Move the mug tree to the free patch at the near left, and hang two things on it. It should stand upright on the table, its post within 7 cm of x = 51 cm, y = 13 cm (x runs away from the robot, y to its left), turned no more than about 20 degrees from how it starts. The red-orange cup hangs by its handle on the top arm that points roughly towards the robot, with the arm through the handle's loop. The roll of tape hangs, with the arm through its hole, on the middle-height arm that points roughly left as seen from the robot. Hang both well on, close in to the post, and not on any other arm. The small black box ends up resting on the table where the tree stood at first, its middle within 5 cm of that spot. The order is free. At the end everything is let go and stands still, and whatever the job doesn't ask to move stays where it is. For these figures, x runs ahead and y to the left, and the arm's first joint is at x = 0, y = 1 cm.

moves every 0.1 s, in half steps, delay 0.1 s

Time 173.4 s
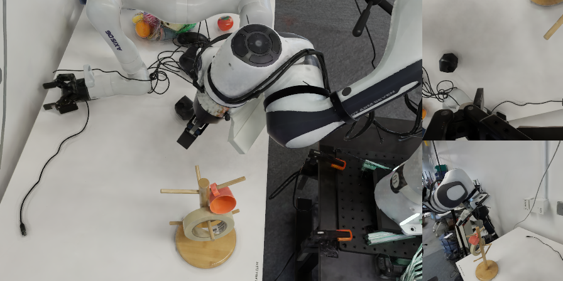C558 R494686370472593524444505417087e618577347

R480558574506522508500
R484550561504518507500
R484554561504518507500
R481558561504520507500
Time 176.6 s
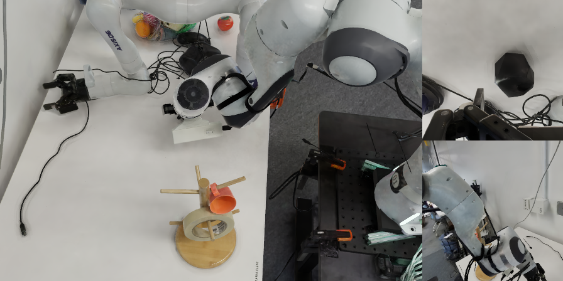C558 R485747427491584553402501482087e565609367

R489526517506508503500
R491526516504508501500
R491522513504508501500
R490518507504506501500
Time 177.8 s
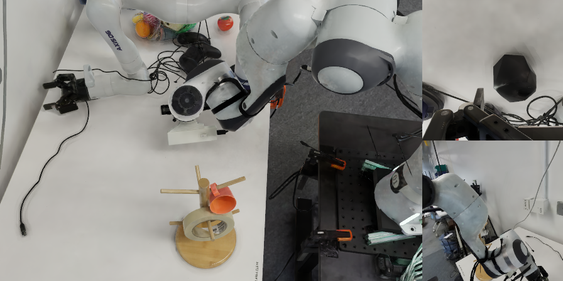C558 R484751429493583555401501487087e562614367

hold
hold
hold
hold
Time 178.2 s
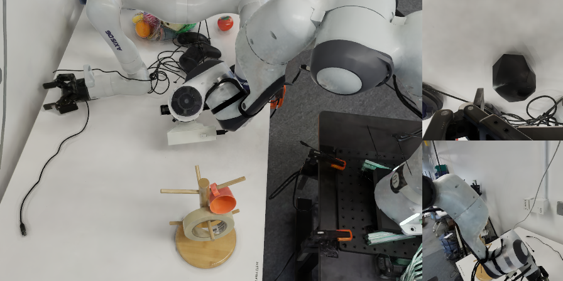C558 R484751430493583556401501487087e562614367

hold
R502504504
R500512508
R499528521
R495542531
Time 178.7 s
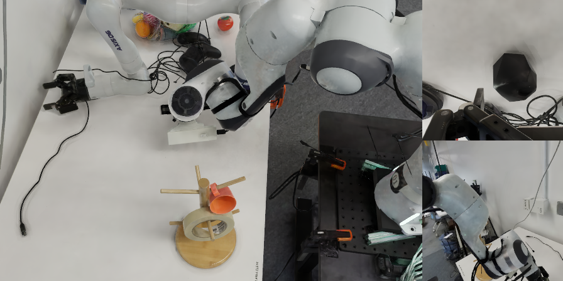C558 R484752431493582556401501487087e561615367

R494540527
R491544527
R488542524
R487540523496498504500
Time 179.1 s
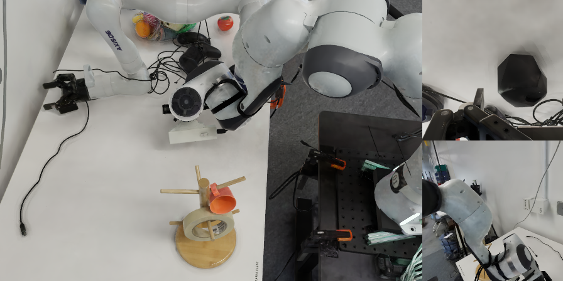C558 R485757435495582557401502488087e559619369

R487534520496498504500
R486532517496496504500
R488528513496496504500
R489526512496496504500
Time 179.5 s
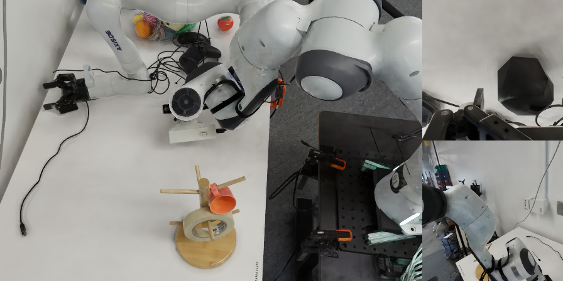C558 R484760438495582557401502487087e558622371

R489524512496498504500
R490520507494498503500
R489518506494498503500
R490518505494498503500
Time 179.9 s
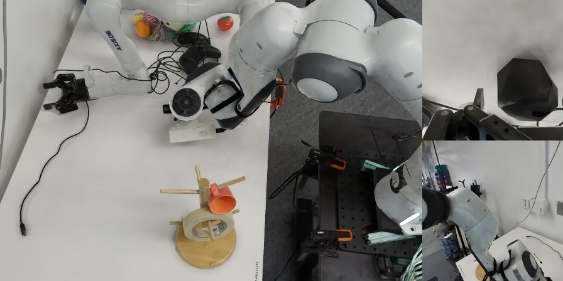C558 R484762440495582557401502487087e557625371

R490516502494498503500
R492516500494498503500
R491512497494498503500
R491512497494498503500
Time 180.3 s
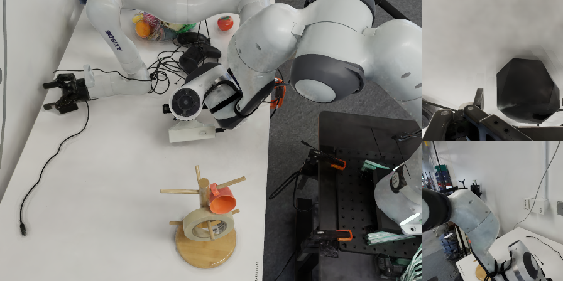C558 R484763440495582557401502487087e557626372

R493510496494498503460
R493510496494498503460
R496508496494498503460
R497506497496498502460
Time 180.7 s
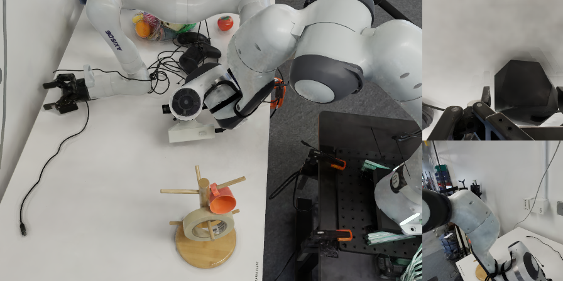C558 R483764440493582556401501487068e557626372

R500506497497498500460
R501506496499500499460
R501506496499500499460
R501506496
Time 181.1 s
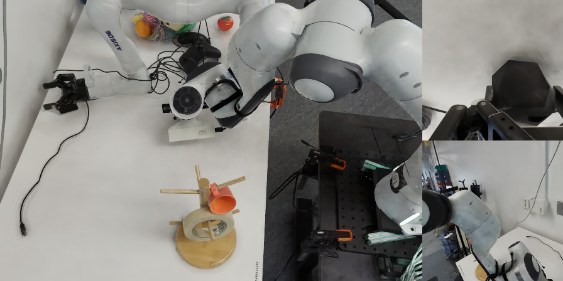C558 R482764441492583556401500487068e557626373

R501506496
R501506496
R501506496
R501506496
R501506496
R501506496
R501506496
R501506496
R501506496
R501506496
R501506496
R501498493
R503492491
R502476480498492496490
R502460469497486494490
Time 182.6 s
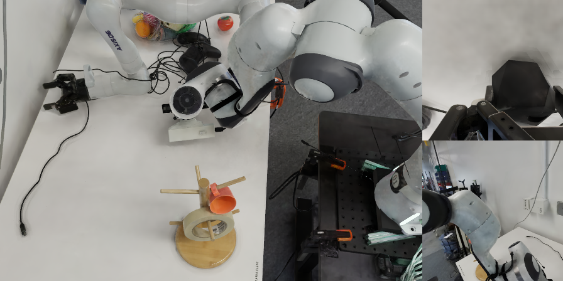C558 R482764440492583556401501484068e557625373

R498448452495472490490
R499436442497464486490
R501434435497456483490
R499436431497452483490
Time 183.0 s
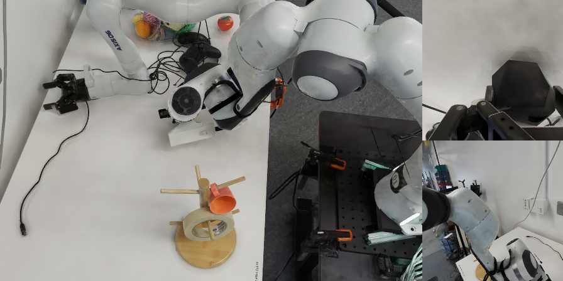C558 R478760432487585551406506467068e558623372

R498446427497450483490
R496454425497448483490
R493462425497448483490
R490468425497446483490
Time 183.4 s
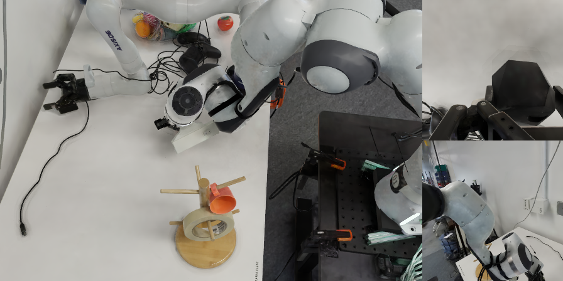C558 R474757422482587546416510446068e560619372

R491470428495446485490
R489472430495446485490
R491472431495448487490
R492472432494448489490
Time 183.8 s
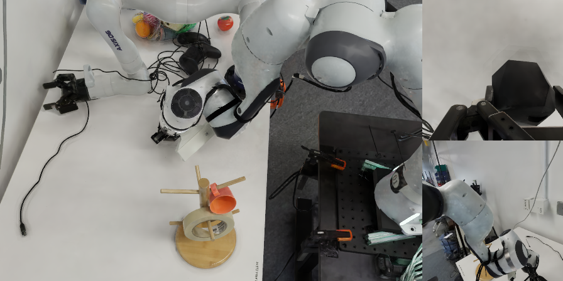C558 R469757411476590537435513425068e561618374

R493472431493448490490
R495472429493448490490
R498474429493448493490
R499476425491448495490
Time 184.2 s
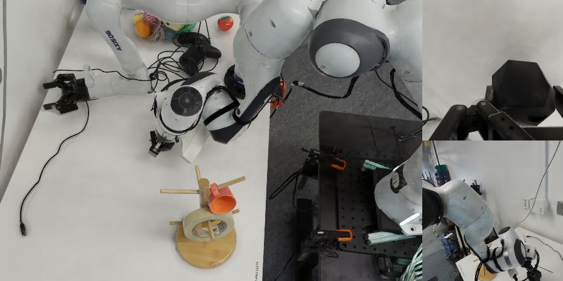C558 R464756401470592525458511410068e563618378

R500478424493448496490
R500482421491448497490
R502486419492448500490
R500492418490448502490
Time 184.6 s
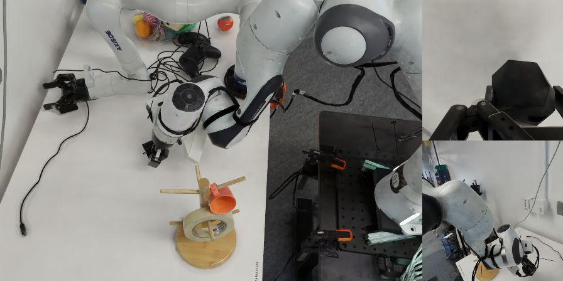C558 R461753388464593511487506401068e566619383

R500498418490448505490
R499502417490448507490
R499508419490448510490
R499512419491448513490
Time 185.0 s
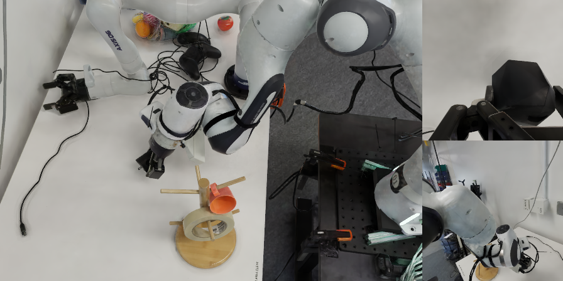C558 R459752378459591498510502401068e567622389

R499520428491450516490
R499526434491450519490
R501522455493464513490
R500528465496468513490
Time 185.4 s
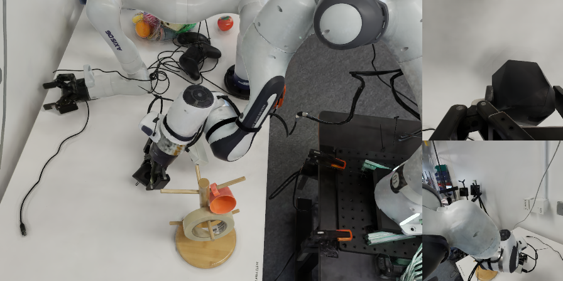C558 R458755369454587482533498406068e569629396

R495528473499472513490
R495526476500476511490
R495528479500482508490
R498528482500486506490
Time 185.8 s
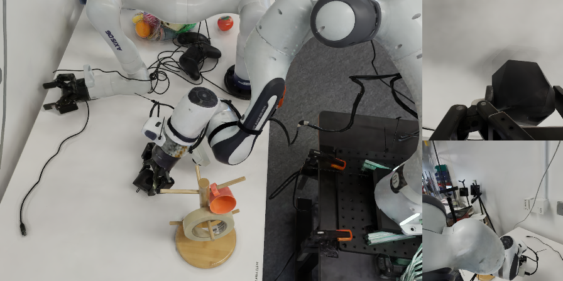C558 R457759367451584475543498410068e570636401

R500526486502490504490
R501522487503492503490
R502522489503494503490
R502522489504494501490
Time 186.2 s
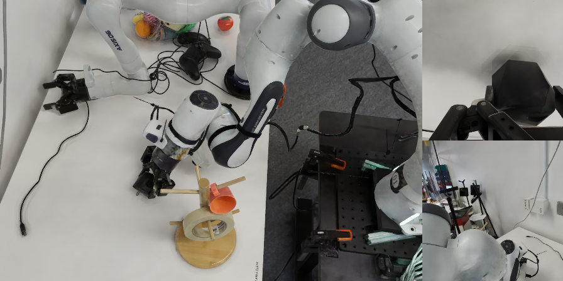C558 R456761366450582473544498410068e570640403

R504520490506494500490
R505518491506494500490
R507514493506494500490
R507512493507494498490
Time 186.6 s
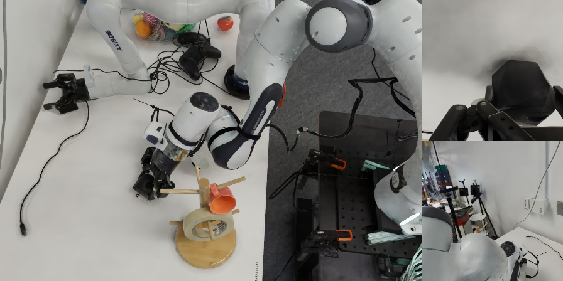C558 R456763366450582473545498411068e570642403

R508510491507494498490
R508510491507496498490
R507508493506496497490
R504504496
